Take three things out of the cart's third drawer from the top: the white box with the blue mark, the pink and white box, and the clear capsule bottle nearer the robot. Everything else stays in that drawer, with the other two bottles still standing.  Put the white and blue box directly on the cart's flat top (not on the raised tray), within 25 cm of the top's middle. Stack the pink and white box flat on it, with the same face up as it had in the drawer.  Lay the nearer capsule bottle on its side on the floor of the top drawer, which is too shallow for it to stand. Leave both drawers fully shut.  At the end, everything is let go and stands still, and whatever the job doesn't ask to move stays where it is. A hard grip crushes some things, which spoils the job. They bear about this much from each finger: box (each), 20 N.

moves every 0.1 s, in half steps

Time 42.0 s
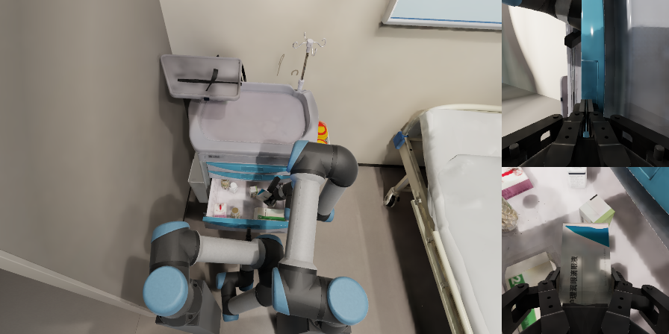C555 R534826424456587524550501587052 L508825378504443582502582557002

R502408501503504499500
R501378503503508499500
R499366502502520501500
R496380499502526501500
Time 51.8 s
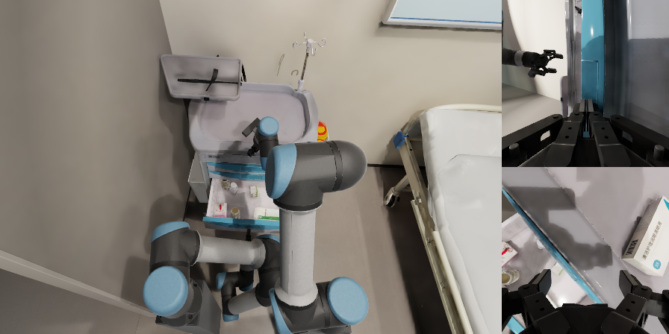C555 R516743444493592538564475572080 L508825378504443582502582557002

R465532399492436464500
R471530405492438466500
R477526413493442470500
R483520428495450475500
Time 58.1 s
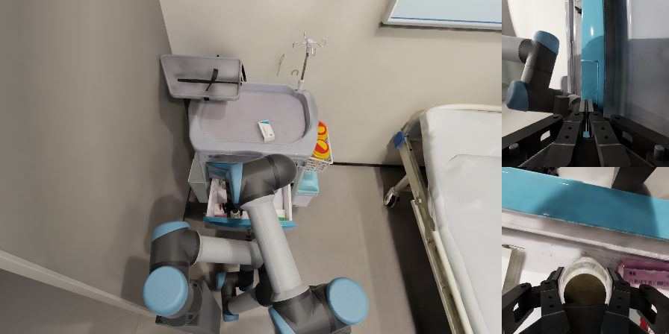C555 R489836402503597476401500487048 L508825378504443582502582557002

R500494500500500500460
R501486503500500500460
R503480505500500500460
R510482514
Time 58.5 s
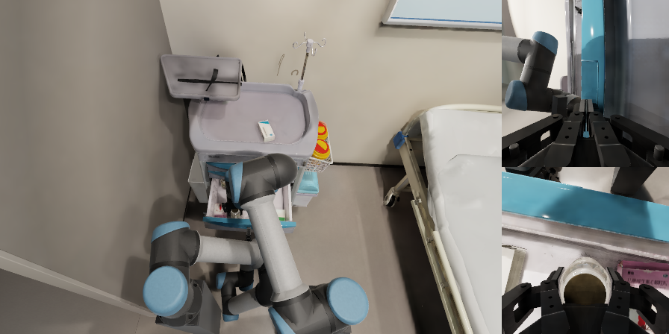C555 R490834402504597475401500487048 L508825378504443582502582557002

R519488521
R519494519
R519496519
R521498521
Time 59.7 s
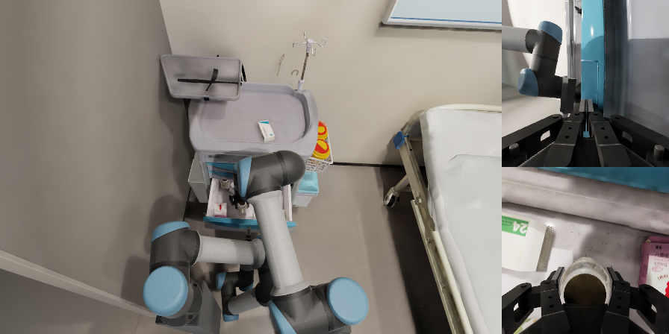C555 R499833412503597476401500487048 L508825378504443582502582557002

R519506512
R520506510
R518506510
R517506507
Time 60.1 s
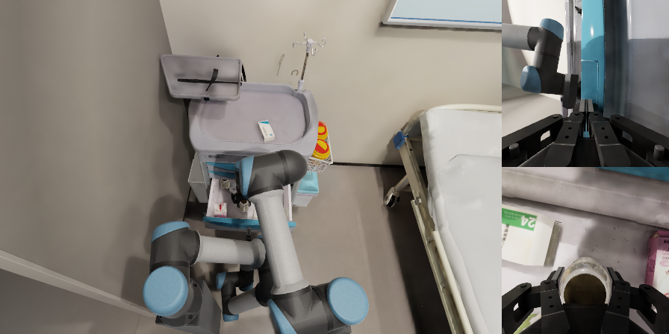C555 R501833415503597476401500487048 L508825378504443582502582557002

R513506506
R513506504
R513506506
R513508506
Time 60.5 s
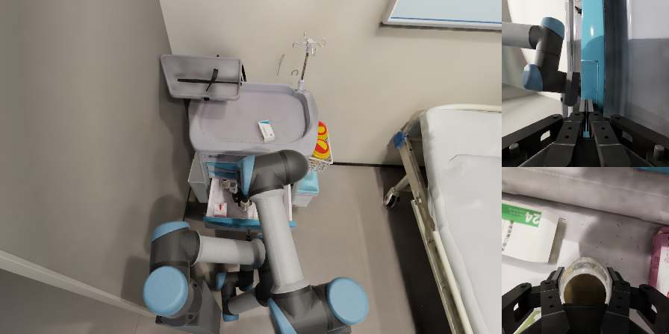C555 R503833416503597476401500487048 L508825378504443582502582557002

R513508504
R512506502
R511506504
R510506503
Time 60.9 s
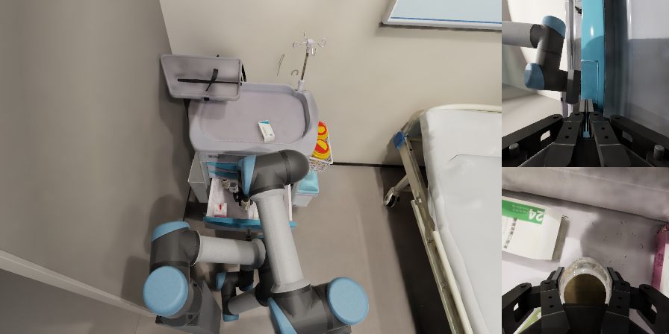C555 R504833417503597476401500487048 L508825378504443582502582557002

R510506503
R510506501
R510506501
R510506501
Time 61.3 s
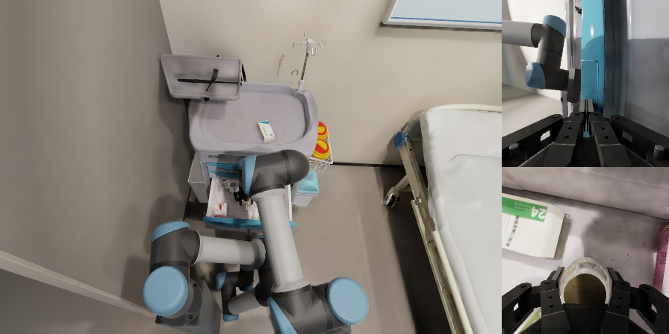C555 R504833418503597476401500487048 L508825378504443582502582557002

R510506501
R510506503
R510506501
R510506501
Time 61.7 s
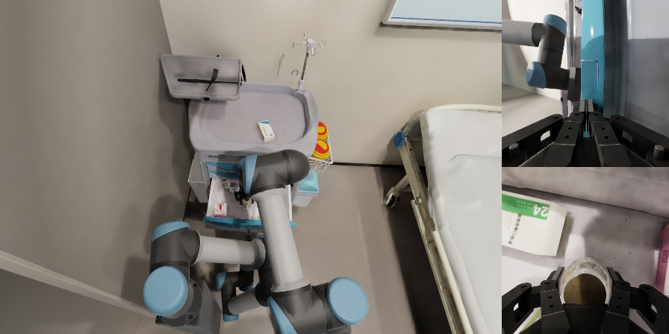C555 R505833419503597476401500487048 L508825378504443582502582557002

R508506500
R506508500
R505510497
R506510495
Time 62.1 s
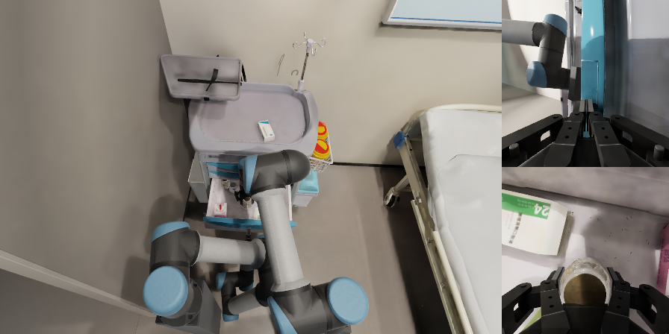C555 R505834419503597476401500487048 L508825378504443582502582557002

R505508497
R504506499
R504506499
R504504499
hold
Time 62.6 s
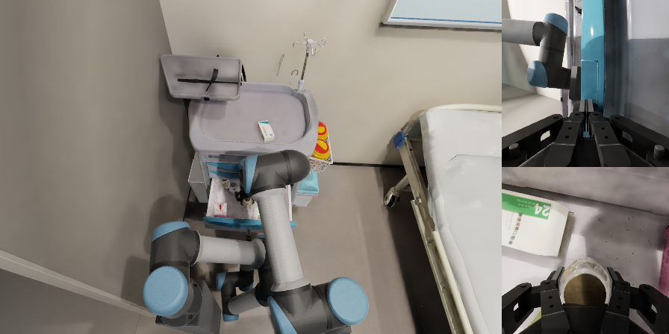C555 R506834419503597476401500487048 L508825378504443582502582557002

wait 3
R500502500
R500504500
R500506500
R500506500
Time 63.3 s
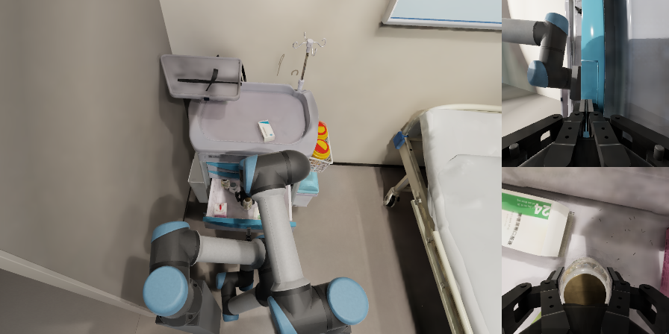C555 R506835419503597476401500487048 L508825378504443582502582557002

R500506500
R500504500
R499504502
R499504502
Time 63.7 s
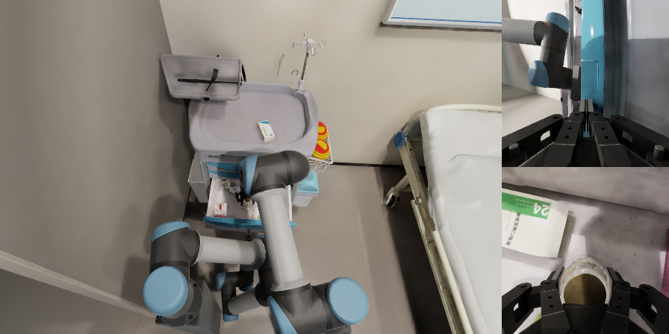C555 R506836419503597476401500487048 L508825378504443582502582557002

R499506502
R500506500
R500500500
R500500500
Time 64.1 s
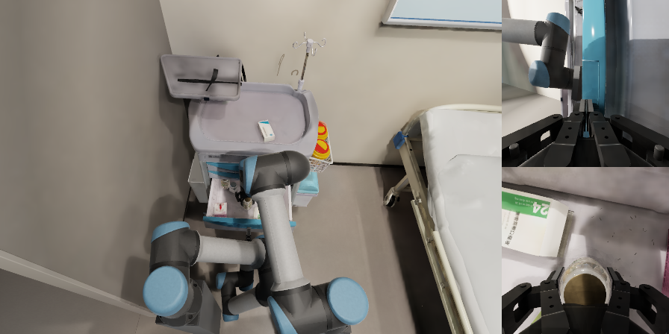C555 R506836419503597476401500487048 L508825378504443582502582557002

R501498498
hold
R501498498500500500532
R500498500500500500532
R500496500500500500532
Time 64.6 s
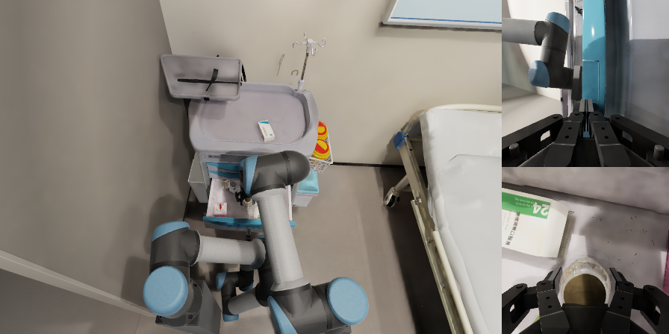C555 R506836419503597476401500487054 L508825378504443582502582557002

R500496500500500500526
R499468504500500500515
R497440510
R498418514
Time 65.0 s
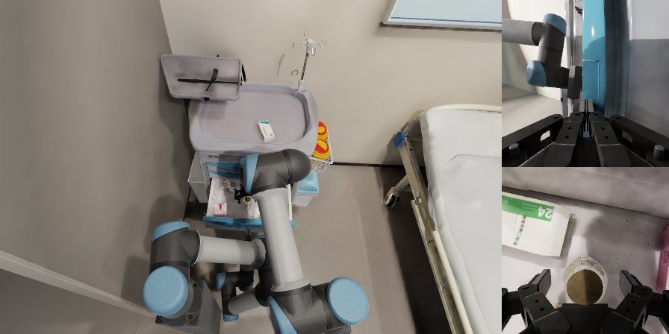C555 R506831419504597475401500487081 L508825378504443582502582557002

R497418516
R500500500500500500500
R500500500500500500500
R501506496
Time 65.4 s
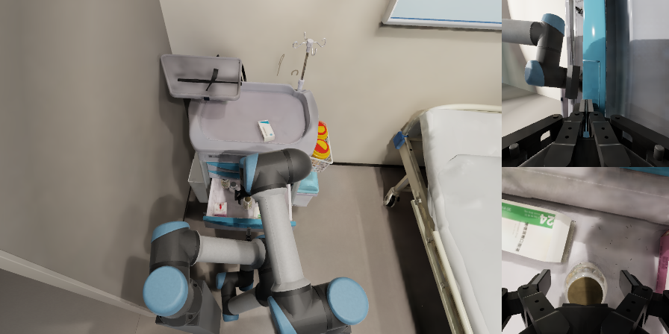C555 R507832417504596473401501487081 L508825378504443582502582557002

R501514490
R499496504
R499496504
R499496504
R499496502
R498470508
R498442512
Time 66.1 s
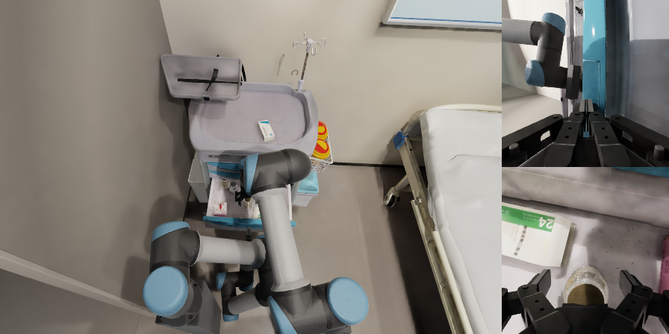C555 R507831416504596473401501487081 L508825378504443582502582557002

R497420516
R498420514
R500500500500500500500
R500500500
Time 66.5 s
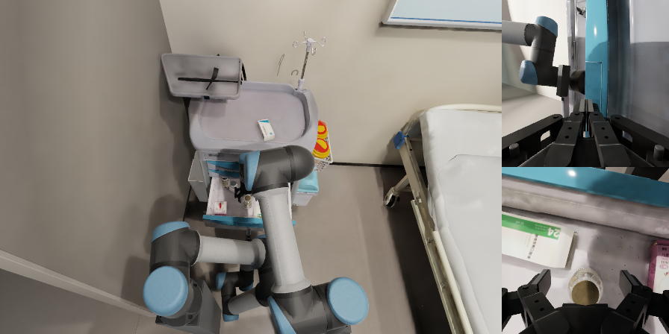C555 R507824415505596471401501487081 L508825378504443582502582557002

R501550496
R500534506
R500508500
hold
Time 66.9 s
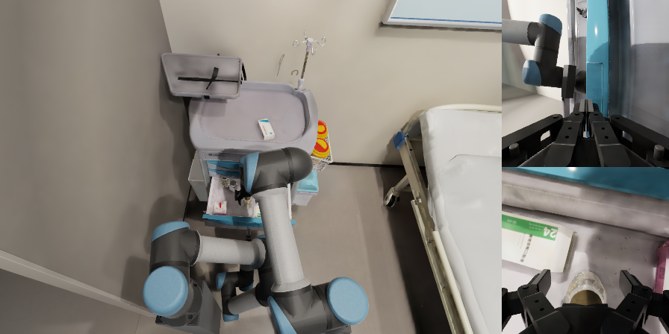C555 R507829416504596472401501487081 L508825378504443582502582557002

hold
R500494492501496503460 L500506500500500500533
R502486482501492503460 L498512499500500500533
R501478475503488505460 L498518499500500500533
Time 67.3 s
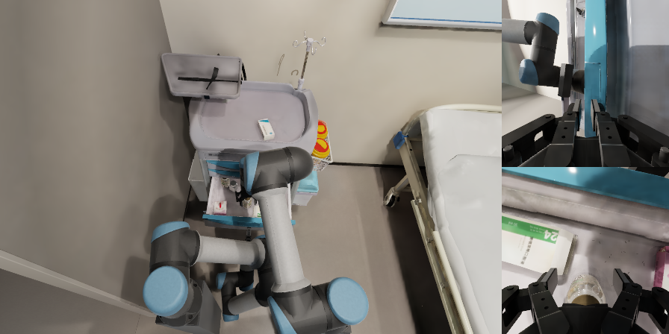C555 R507828414504596472401500484059 L508826378504442582503582557020

R499476477503486505460 L496520499500500500520
R498482485503490505460 L498514499500500500508
R498480485501490503460 L498514499
R497478482503490505473 L500512500
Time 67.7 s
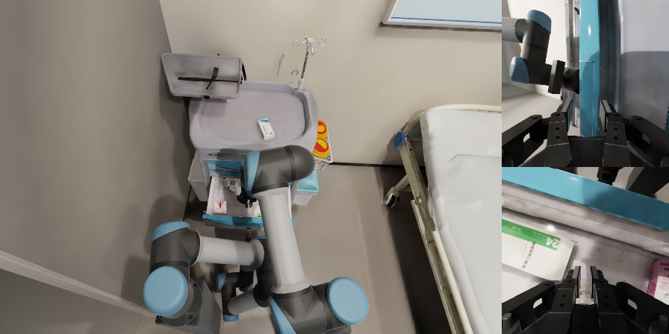C555 R508825411504596474402498478013 L508828378504442582503582558034

R497472476503486505487 L498516499
R496472478504486508500 L497516501
R498478487503490503500 L497512501
R492478491505482506500 L498506506
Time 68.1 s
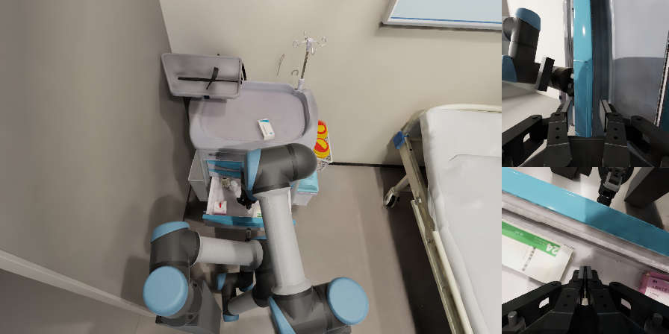C555 R507821406502597476405495470001 L508830378504443582503582557034

R487474494506474506499 L498498512
R487476494506476508499 L498498512
R486476498506474508499 L502490515
R483476501508470509499 L502486520
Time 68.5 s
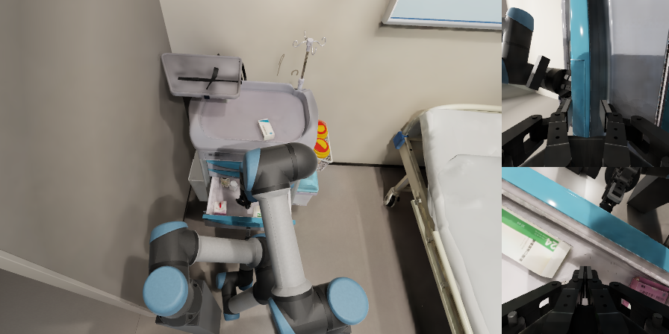C555 R506818406502598478409492458001 L507830380504443582503582557034

R478470504510458509499 L502480526
R475470505512458510499 L502480526
R475472505511458512499 L502482515
R475472505511458512499 L503482505
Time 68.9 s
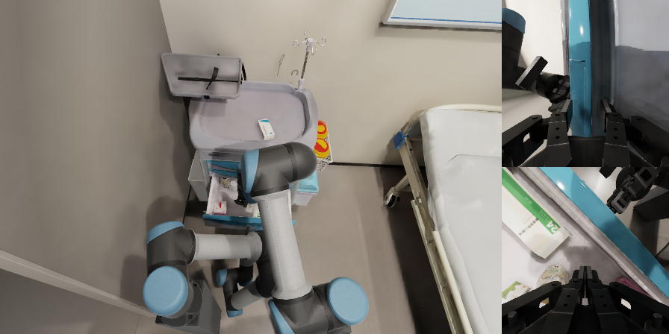C555 R502813406500599486426490434001 L507827384504443582502582557034

R475472505509458511499 L502490494
R475472505510458509499 L503494490
R476474503510458509499 L502498488
R476476503512458510499 L501500490
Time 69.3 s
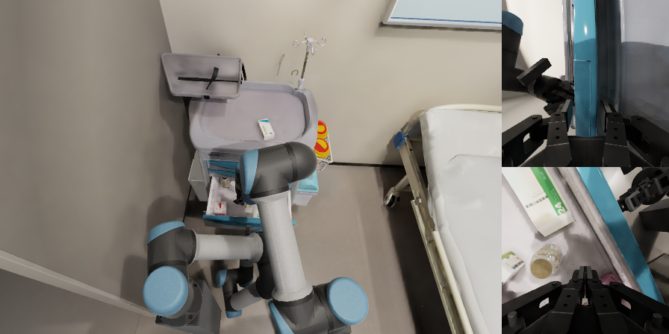C555 R498809407497600491446491416001 L507826383504443582502582557034

R476478503512458510499 L501500490
R476480503512458508499 L501500490
R476482503512458508499 L501498490
R474484502512458508499 L500500492
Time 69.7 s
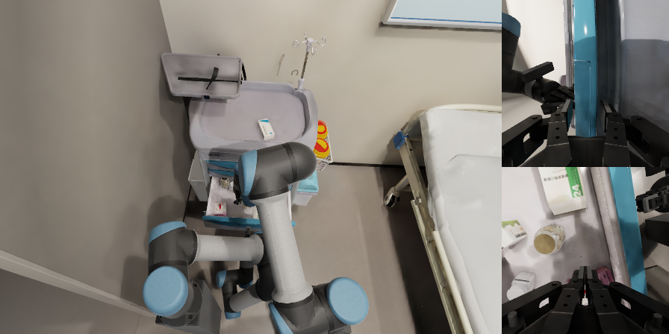C555 R495807408494600496467494406001 L507826382504443582502582557034

R475486500512458508499 L500500492
R475488500513456506499 L501500490
R477490501513456504499 L501498490
R474492502513458504499 L501498490
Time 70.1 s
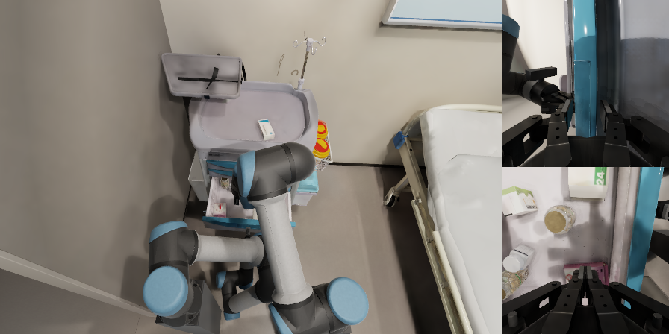C555 R491805409490599502496502400001 L507826381504443582502582557034

R475496500513458504499 L501498490
R475500499513458504499 L501498490
R478504497513456504499 L500502492
R478508497513458504499 L501504496
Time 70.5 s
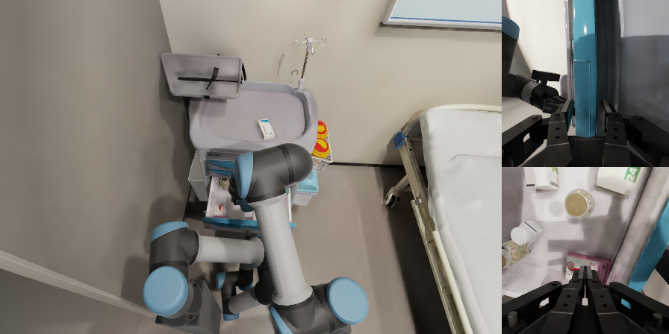C555 R487805410486599508522511403001 L507826379504443582502582557034

R478512495514458502499 L501508496
R478514495515458500499 L502512494
R478516495515458500499 L499514483
R480516498515458500499 L498514474
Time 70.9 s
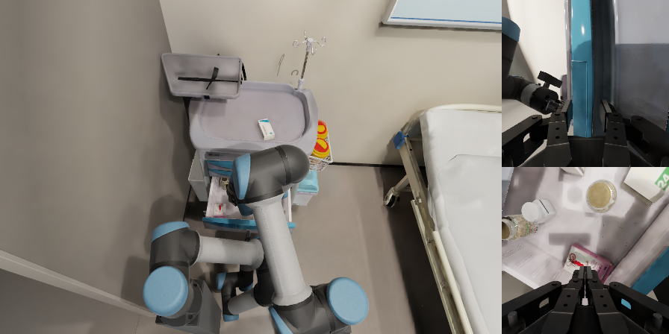C555 R483807410482597513546520413001 L507828378504443582503582557034

R482518498515458500499 L498508474500502500466
R482518498515458498499 L500504481500502500466
R482522498515460498499 L499494489500502500466
R481522500517460499499 L499488496500500500481
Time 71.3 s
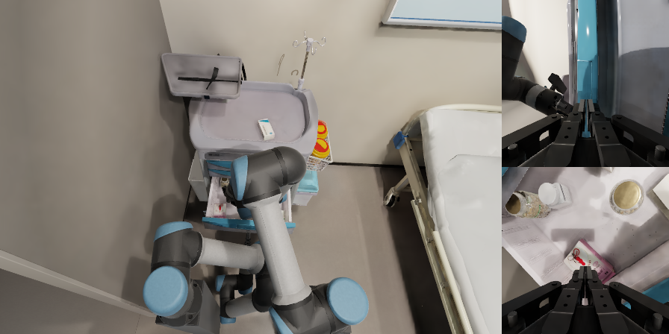C555 R480809411479596518566528430001 L507828375504442582503582558003

R483524501517460499499 L498484506
R485524502517458499499 L503484511
R485528502518460497499 L502484515
R484530503518460497499 L502486513
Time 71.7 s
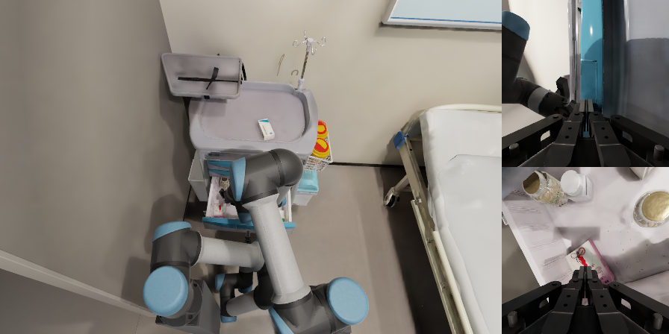C555 R478813412475594522580533449001 L507826376504443582503582557002

R484530503518460495499 L501490509
R486530504518460497499 L503496503
R487530502518462497499
R487530502518464497499
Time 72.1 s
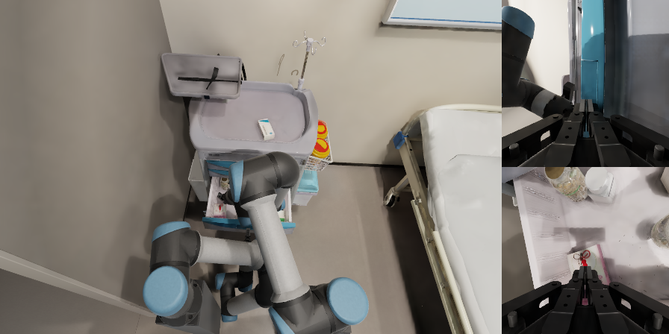C555 R476818413470592527590536477001 L507825377504443582503582557002

R487528502516466497499
R487528502516466497499
R489528503514468496499
R491528503514470496499
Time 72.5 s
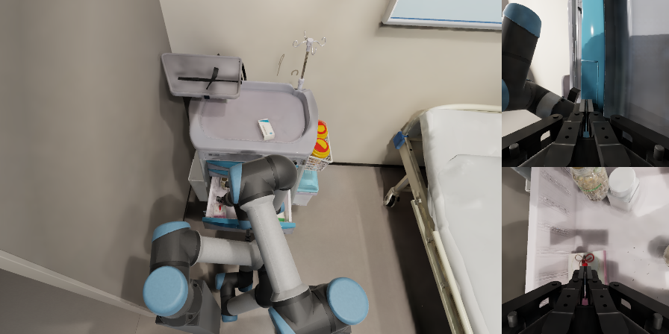C555 R474822414467590529593535497001 L507825377504443582503582557002

R491526503514474496499
R494520500509484499499
R496518501507486498499
R496518499505488497499
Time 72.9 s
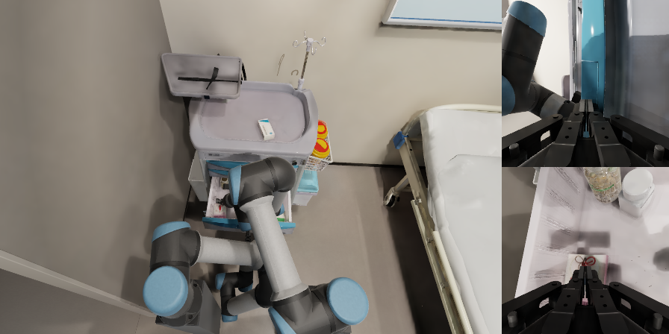C555 R472826415465588531594533512001 L507825377504442582503582557002

R494520500508484496499
R494520500507488498499
R494518500507488498499
R494516498506490500499
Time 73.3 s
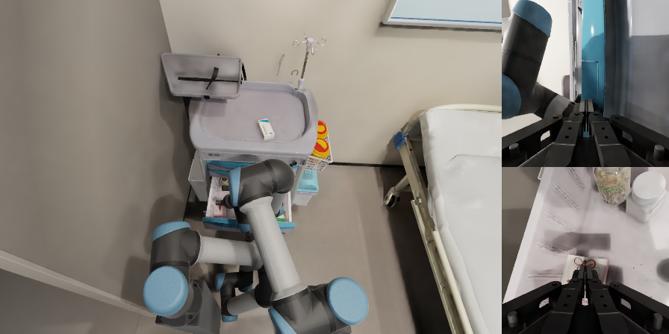C555 R471828415464587532593531520001 L507824377504442582503582557002

R497512497504490499499
R496512499504492499499
R496512499503492499499
R496512499503494499499
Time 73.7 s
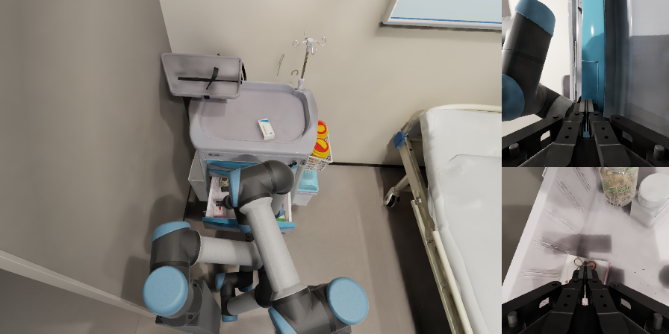C555 R471830416462587533592530526001 L507824377504442582503582557002

R497512497503494499499
R499512497503494499499
R499510497503494499499
R497508497
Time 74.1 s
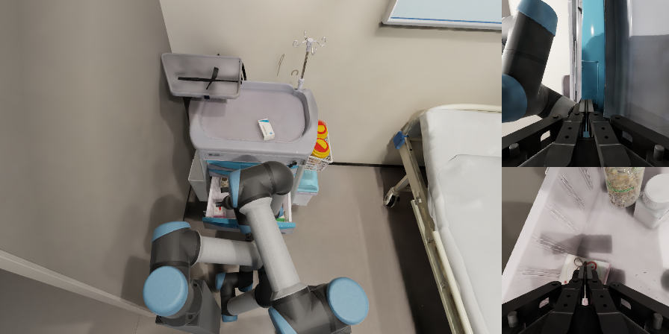C555 R470831416462586533591529530001 L507824377504442582503582557002

R499508497503496499499
R497510497
R497510497503494499499
R497510497
